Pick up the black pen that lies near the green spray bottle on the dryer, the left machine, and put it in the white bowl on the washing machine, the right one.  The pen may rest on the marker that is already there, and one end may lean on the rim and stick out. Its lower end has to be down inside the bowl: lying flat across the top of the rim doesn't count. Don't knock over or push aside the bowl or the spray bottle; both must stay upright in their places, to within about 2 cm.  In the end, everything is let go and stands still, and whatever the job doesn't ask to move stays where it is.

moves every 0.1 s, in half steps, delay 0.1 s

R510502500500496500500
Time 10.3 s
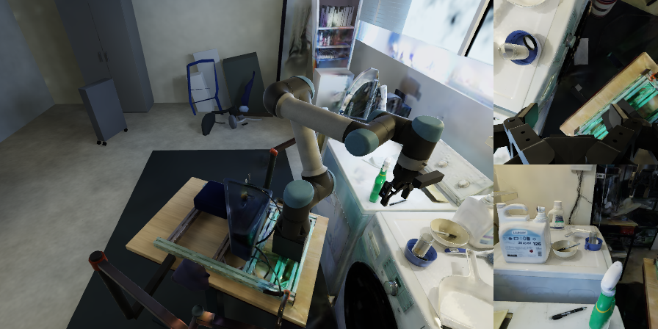C536 R630662412501600501407502463085

R536512498500484498500
R578526501498468496500
R620546510498452494500
R658564530498438492500
R683586558498426490500
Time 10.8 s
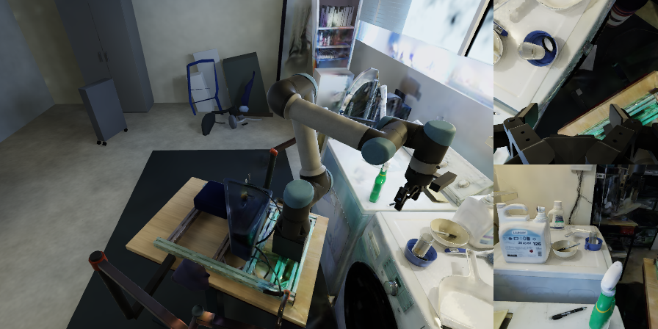C536 R649669413505600501420504440085

R699608597498418488500
R700628637496414488500
R688646676498412488500
R663658710498412488500
R594606643500444494500
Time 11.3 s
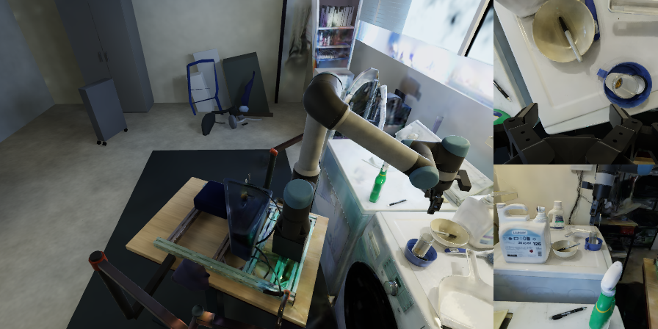C536 R693698445514599505476508403085

R570606653498446492500
R556616671498442492500
R553654727500428490500
R526632694500440492500
R504604650500454494500
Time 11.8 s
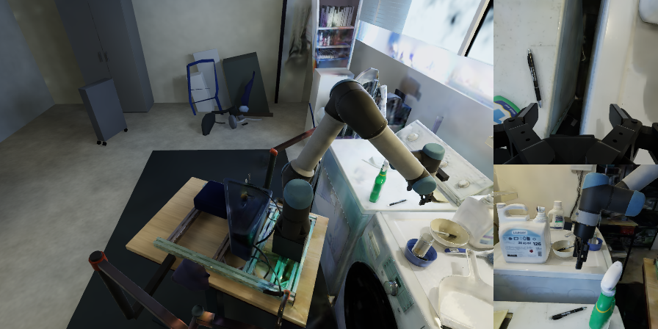C536 R706726486517598511522507403085

R497566594500472496500
R495532542500488500500
R498510512
R498504502
R496504502
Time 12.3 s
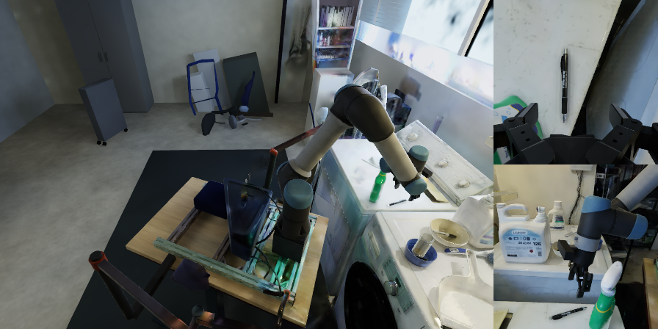C536 R706733497517598513534507406085

R496504502
R496504500
R496504500
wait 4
R502510504500500502460
R504518510498500504460
R506524512498500506460
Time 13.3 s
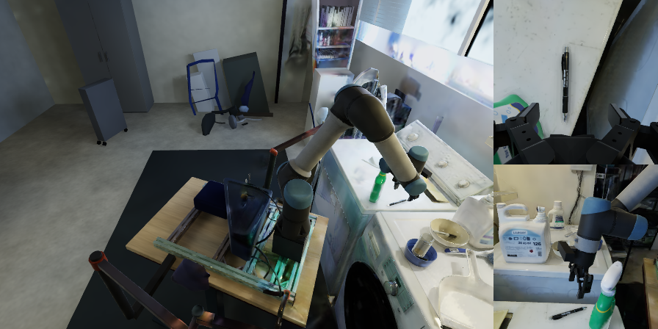C536 R706735498516598513534507406068

R506522512498500508462
R508522512498500508476
R508522512496500510490
R508524512496500510500
R508522512496500510500
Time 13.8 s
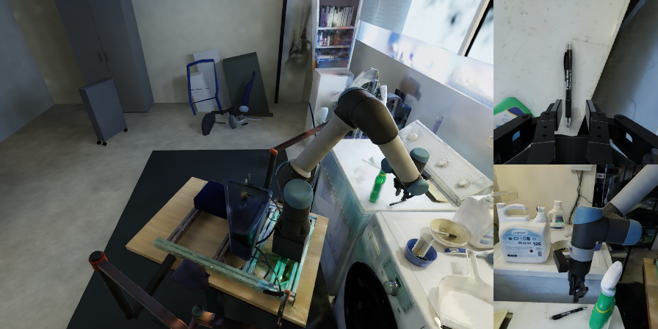C536 R707741501508599510534507406030

R508522512496500508500
R508522510496500508500
R508524510496500508500
R508524510498500510500
R508524510498500508500
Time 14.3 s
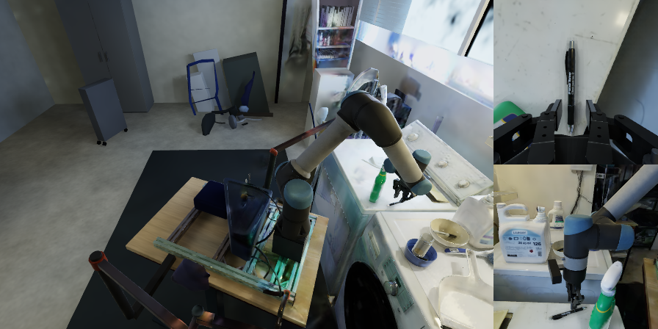C536 R708747503501600508534507406030

R506524508498500506500
R506524508
R506524506
R506524506
R506522504
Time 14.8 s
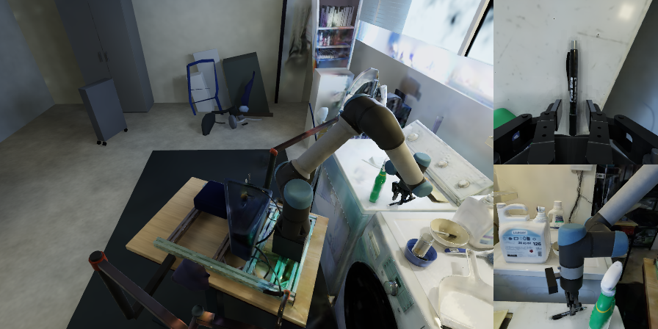C536 R708753504498600507534507406030

R506514504
R506504502
R500500500
R500500500500500500500
R496498498
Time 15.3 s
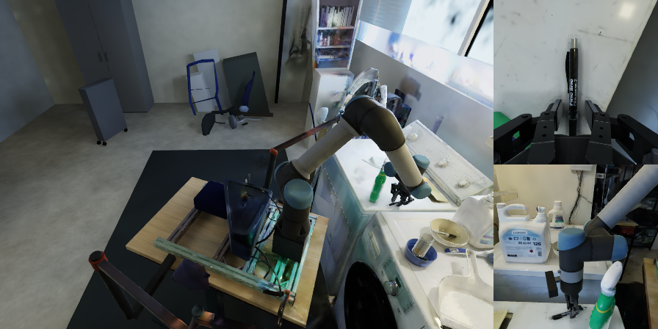C536 R707755504496600506534507406030

R504496500
R502496500
R502496500
R504494500
R504492500
R504492500
R502494500
R504494500500500500492
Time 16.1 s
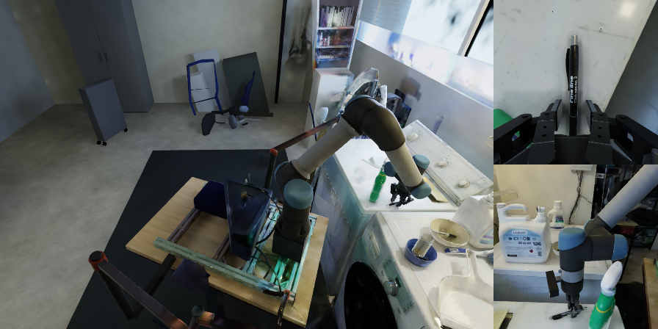C536 R707755504497600506534507406030

R504494500500500498492
R504496500500500498489
hold
R502500500500500500479
R500500500500500500482
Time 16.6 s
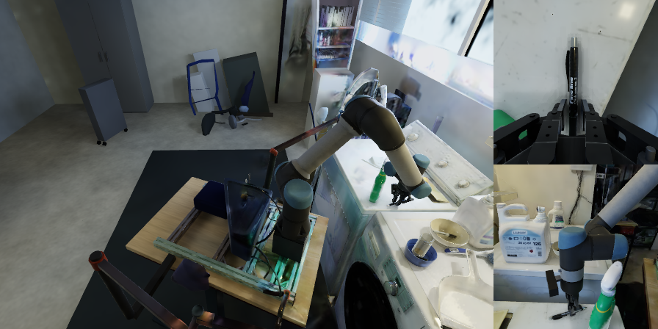C536 R708754504497600506534507406016

R502474492500500500484
R504450482500500500490
R509422454498496500490
R513414432496490500490
R517410410492482500490
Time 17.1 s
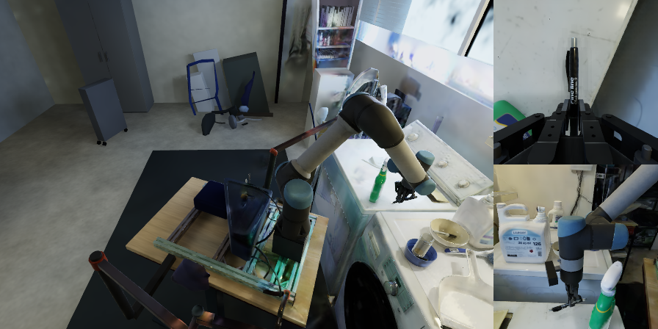C536 R709743497497600505536506407010

R519414402490478500490
R519420396488476500490
R521422394488474500490
R521424392488472500490
R521426390486470500490
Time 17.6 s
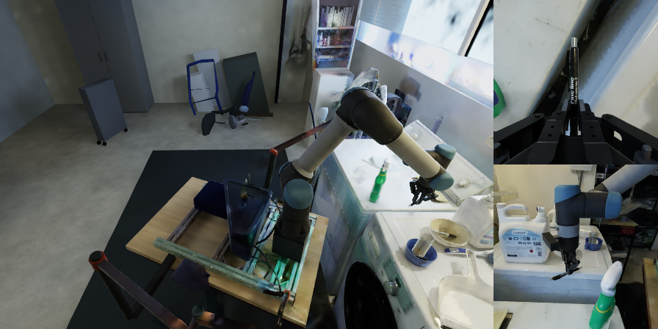C536 R713725474496600496553499415010

R519428388486470500490
R521428388486470500490
R521428388488470500490
R521428388488472500490
R521430388488474500490
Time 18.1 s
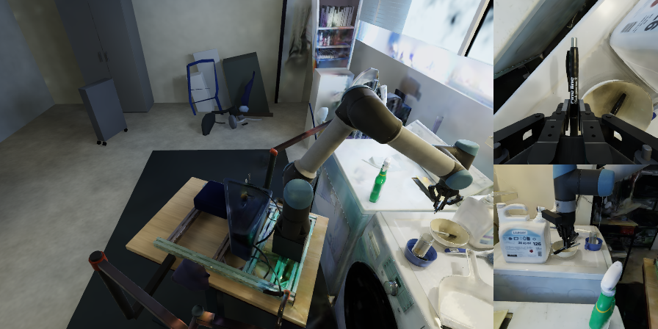C536 R717709449498599485572491431010

R521430390488476500490
R519438404492480500490
R515444418494486500490
R509468454496494500490
R504484480
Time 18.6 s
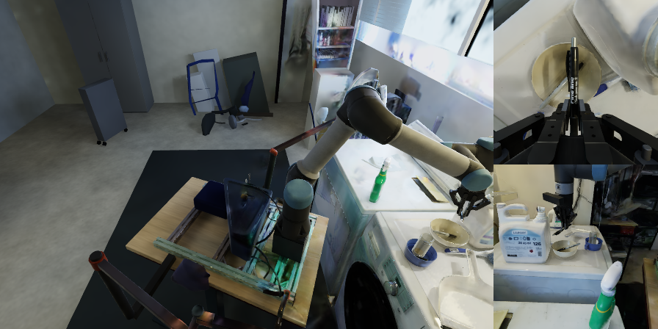C536 R721696429501598479580487442010

hold
hold
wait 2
R502510496498494500490
R502520492496490500490
R502530490494484500490
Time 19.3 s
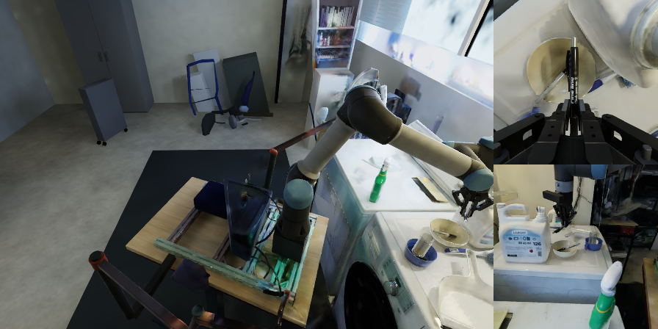C536 R721697428502597477582486444010

R502532488492484502490
R502534488492480502490
R502536490492480502490
R502538492492478502490
R502540492490480502490
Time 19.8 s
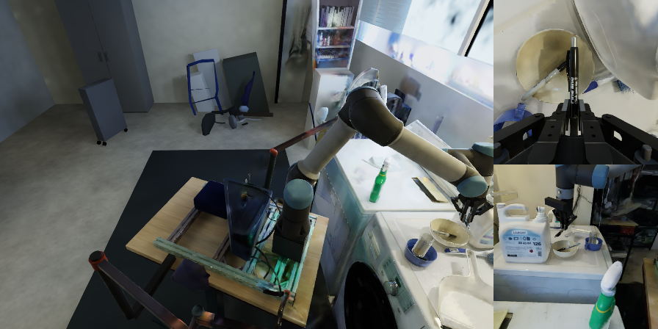C536 R722702425506596471589482458010

R500540492490478502490
R500540492490480502490
R500538494492480502490
R500538494492482502490
R498540496494484502490
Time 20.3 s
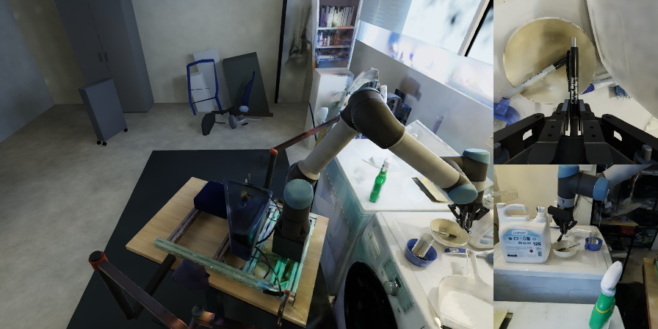C536 R723709423511593465594480474010

R500540494494486502490
R500540496496490502490
R498540496
R498542498
R498542498
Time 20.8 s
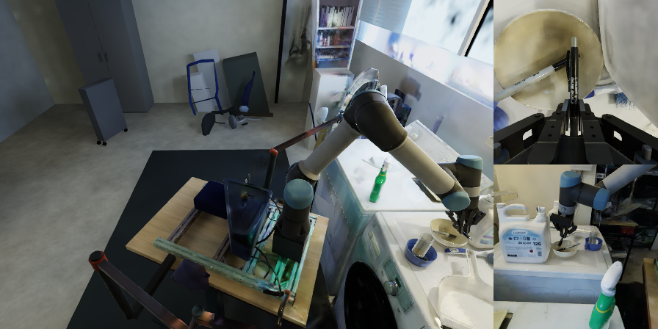C536 R724715422513592463596479481010

R498540498
R496540498
R496530500
R496520500
R496512500
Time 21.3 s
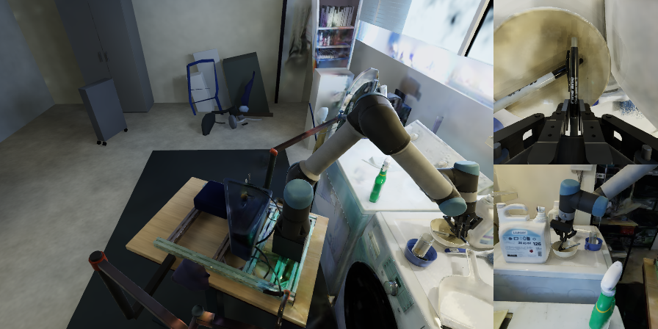C536 R724721422513592463596479481010

R496512500
R496508502500500502516
R498504500500500502516
R498486504500500502516
R498470506500500500507
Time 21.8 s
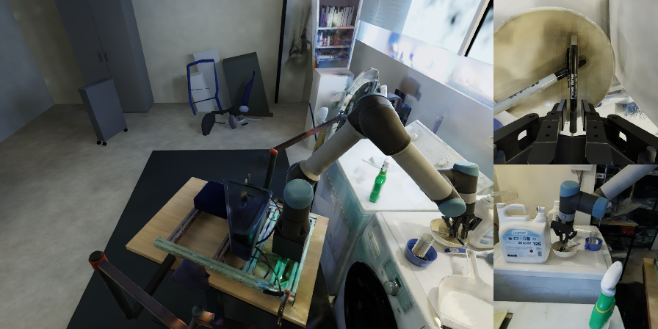C536 R723722422512592463596481481025

R498438512
R498416514
R498400518500502498540
R496396520500502498540
R498414516500500498540
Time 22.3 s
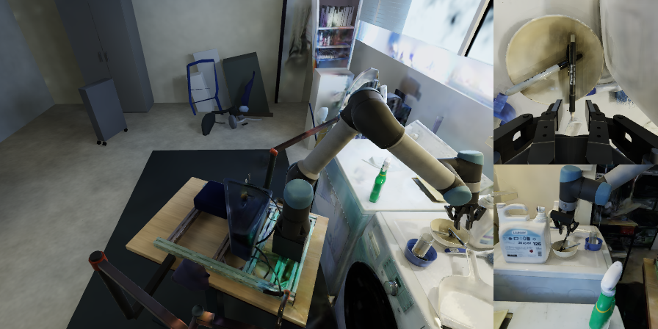C536 R722706425511593464596481480040

R500434512500500498540
R502464506500500498533
R502478504500500498522
R502488502500500498510
R502488502
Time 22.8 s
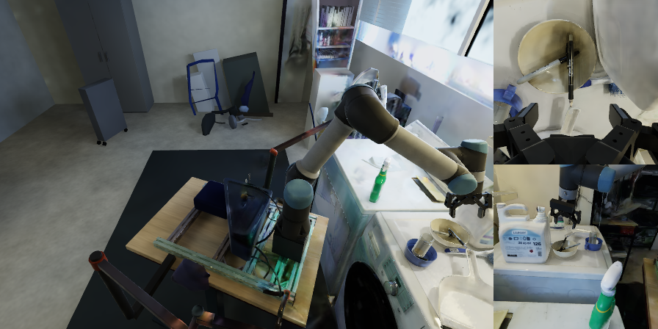C536 R722699426511593464596481480084

R502488502
R502488502
R502492500
R500496500
hold
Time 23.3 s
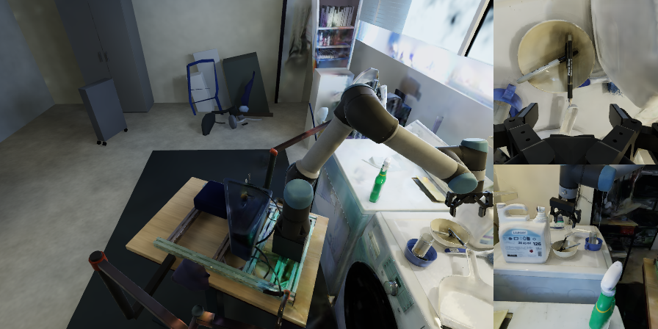C536 R722698426512592464596480480084

hold
hold
hold
hold
hold
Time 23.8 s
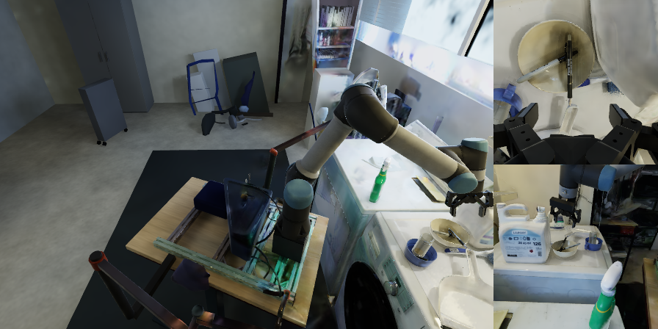C536 R722698426512592464596480480084

hold
hold
hold
hold
hold
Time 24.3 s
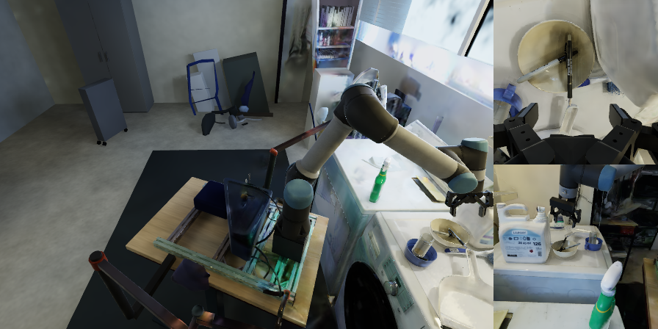C536 R722698426512592464596480480084

hold
hold
hold
hold
hold
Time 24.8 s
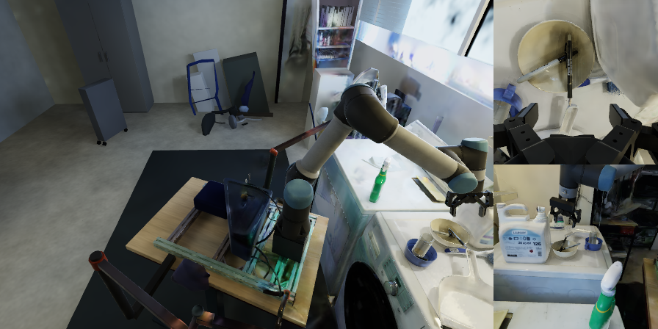C536 R722698426512592464596480480084

done
